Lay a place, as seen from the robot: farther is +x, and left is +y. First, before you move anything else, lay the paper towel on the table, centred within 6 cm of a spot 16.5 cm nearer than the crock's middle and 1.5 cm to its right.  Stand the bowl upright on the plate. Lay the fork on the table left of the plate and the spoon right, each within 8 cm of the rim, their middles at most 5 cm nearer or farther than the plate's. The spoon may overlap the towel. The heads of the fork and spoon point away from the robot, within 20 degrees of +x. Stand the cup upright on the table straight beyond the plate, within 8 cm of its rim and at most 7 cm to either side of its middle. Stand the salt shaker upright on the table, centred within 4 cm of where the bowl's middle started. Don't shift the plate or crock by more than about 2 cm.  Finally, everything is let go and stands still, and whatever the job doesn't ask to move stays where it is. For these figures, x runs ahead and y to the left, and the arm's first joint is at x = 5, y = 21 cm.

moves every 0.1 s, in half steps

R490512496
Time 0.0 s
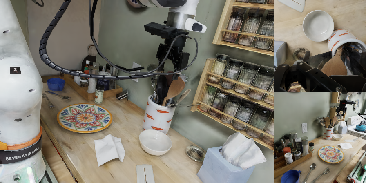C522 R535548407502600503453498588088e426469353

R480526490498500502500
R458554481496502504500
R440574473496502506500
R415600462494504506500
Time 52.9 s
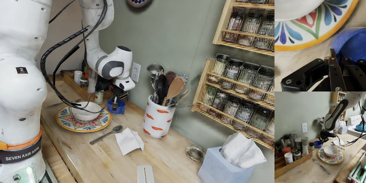C522 R488621462497598517500483598006e448476383

R508506518502494500494
R508504516502494500494
R506504514502494500494
R506502514500494502494
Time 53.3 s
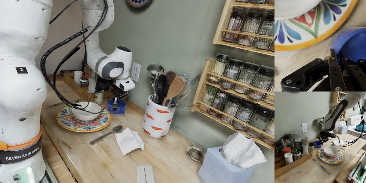C522 R489622463498598518500482598006e448477384

R504502512500494502494
R504502512500494502494
R504502512500494502494
R504502512500494502494
R502502508
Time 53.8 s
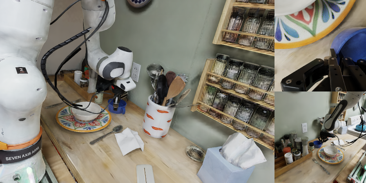C522 R490622464498598519499481598006e449477384

R498500504
R496500502
R494500500
R494500498
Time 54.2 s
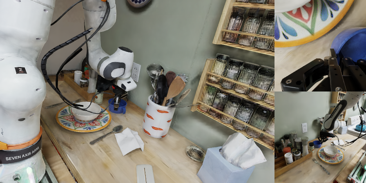C522 R490622464497598519498481598006e450477384

R494500498
R494500498
R496500498
R496500498500500500522
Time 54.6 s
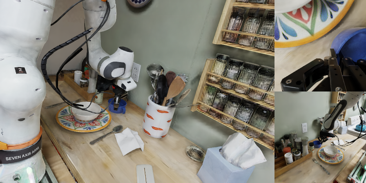C522 R490622464497598518498482598007e450477384

R496500496500500500522
R498482494500500500521
R504462492500500498511
R496436488
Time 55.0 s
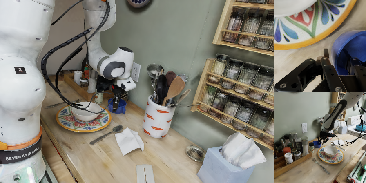C522 R488622464496598517497483598028e449477384

R488412488502502494500
R448408493500500488539
R408412498500500482539
R364430500498500474536
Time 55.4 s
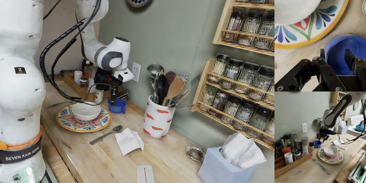C522 R482612466499599516493484598046e440473378

R336444503495502470526
R326454513495502466517
R332458521497502466507
R345460539499504464500
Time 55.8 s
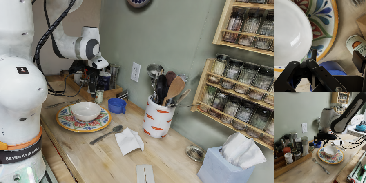C522 R455607470513598512488489599067e428471374

R355460557499504464500
R365460584501504464500
R374460608501504464500
R382466636503504468500
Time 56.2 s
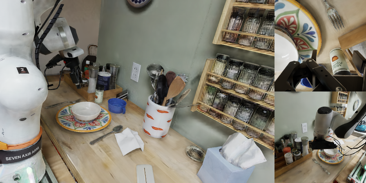C522 R434601478535593511483495598067e425472377

R385474654502504474500
R389486670502506480500
R393498676498506482500e556612699
R405510676498506482500e515628694
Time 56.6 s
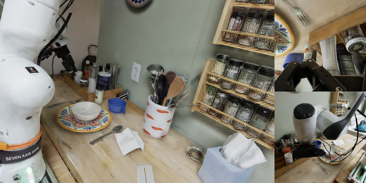C522 R421593500551585512482497598067e434481397

R417518672496506482500
R431522651496504484500
R438520633498504486500
R450518601498502490500
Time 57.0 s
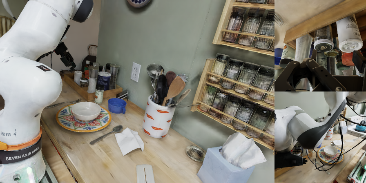C522 R414593520559580510484499599067e432496416

R457514577498500492500
R467510549
R473506532
R476504520
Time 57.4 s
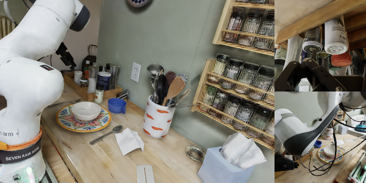C522 R412594526561579508486500599067e429503423

R478504514
R476504510
R476506508
R478506506
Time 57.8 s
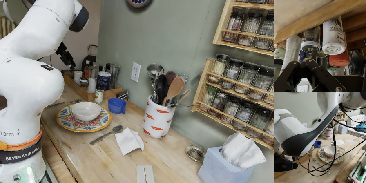C522 R411594527562578509485501599067e428504423

R484504504
R492502504
hold
R502502502
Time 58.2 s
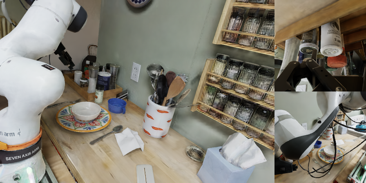C522 R409595528562578510483501599067e426505424

hold
hold
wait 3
R510514502
R524528504
